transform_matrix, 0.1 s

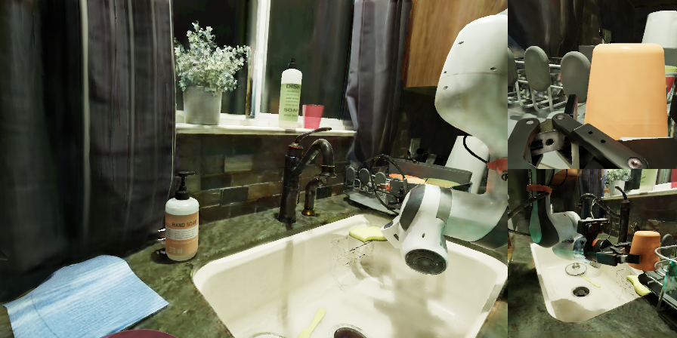R 462 -241 93, 48 -86 16, -88 -48 2, 88. Camera 126 600 296, 81 -55 -19, -55 -83 6
matrix: -0.062 -0.876 0.479 0.462 0.145 -0.482 -0.864 -0.241 0.987 0.015 0.157 0.093; gripper: 0.088

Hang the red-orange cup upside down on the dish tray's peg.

matrix: -0.060 -0.876 0.478 0.452 0.147 -0.481 -0.864 -0.223 0.987 0.018 0.158 0.095
